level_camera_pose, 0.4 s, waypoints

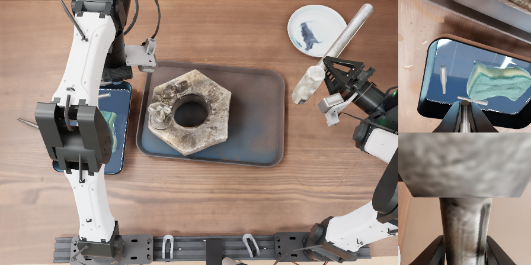R 299 694 382, -72 -1 70, 0 -100 -2, 31. L -202 762 377, -14 99 -9, 27 -5 -96, 8. Camera 913, 0 95 30, 100 -1 0
R575674346428499570500400498031 L449690344486599491527495404008

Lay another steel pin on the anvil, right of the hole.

R575674346428499570500400498000 L468686347495600503478502403000
